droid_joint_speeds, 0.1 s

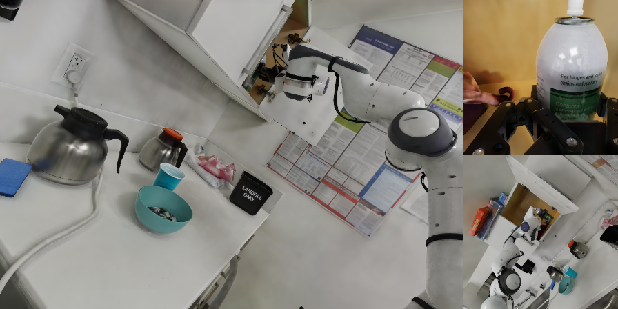R joints -8 33 17 -66 50 172 117, 908 24 596, 95 25 -18, 26 -97 2, 66. Camera 68 667 380, 70 -70 -14, -53 -65 54

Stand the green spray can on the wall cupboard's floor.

[-0.02, 0.08, 0.08, 0.00, 0.13, 0.09, -0.20, 0.71]
